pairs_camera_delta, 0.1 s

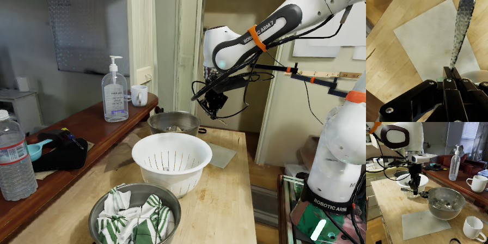R 129 -24 884, 5 88 48, -88 26 -40, 5. Camera 511, 5 -92 -38

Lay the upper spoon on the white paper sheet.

position x=+10 y=+23 z=+47 rotation rx=+2.3 ry=-4.2 rz=-2.7 grip=-5
